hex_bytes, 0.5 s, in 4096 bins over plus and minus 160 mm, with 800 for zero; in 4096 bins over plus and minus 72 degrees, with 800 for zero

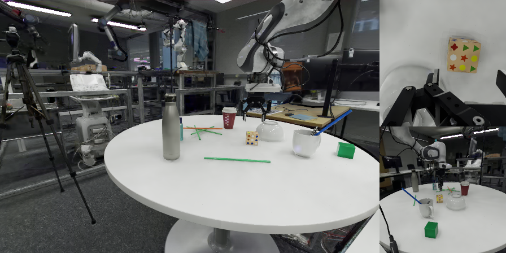R 309 202 856, 1 100 -4, -99 2 16, 77. Camera 312, 0 26 97, 100 -1 0

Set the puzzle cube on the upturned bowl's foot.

81D81F80F8017EE81C009
